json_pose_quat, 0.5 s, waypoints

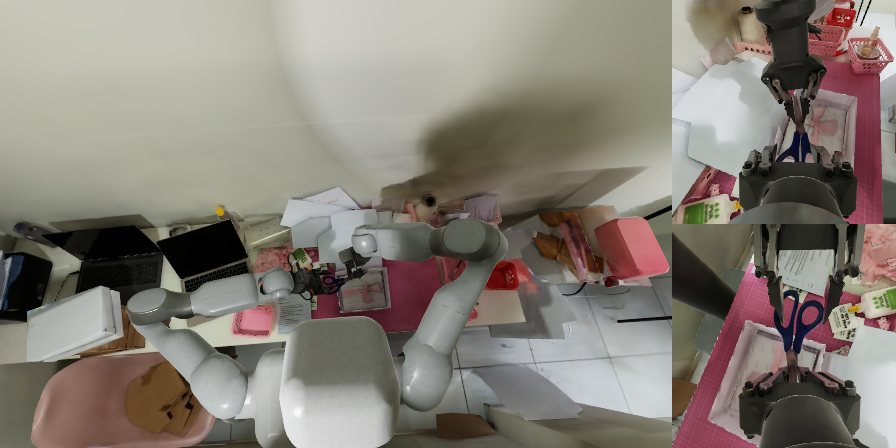R 343 -102 141, -17 15 -97, 92 38 -10, 15. L 332 -31 175, 20 -61 -76, -95 -30 -1, 53. Camera 69 -42 1364, 38 -2 -92, -8 -100 -1
{"right": {"position": [0.343, -0.102, 0.141], "rotation": [0.115, -0.558, -0.822, -0.016], "gripper": 0.015}, "left": {"position": [0.332, -0.031, 0.175], "rotation": [0.200, 0.757, -0.556, 0.278], "gripper": 0.053}}

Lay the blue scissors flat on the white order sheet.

{"right": {"position": [0.347, -0.094, 0.142], "rotation": [0.114, -0.579, -0.807, -0.018], "gripper": 0.000}, "left": {"position": [0.329, -0.034, 0.170], "rotation": [0.201, 0.755, -0.565, 0.266], "gripper": 0.052}}
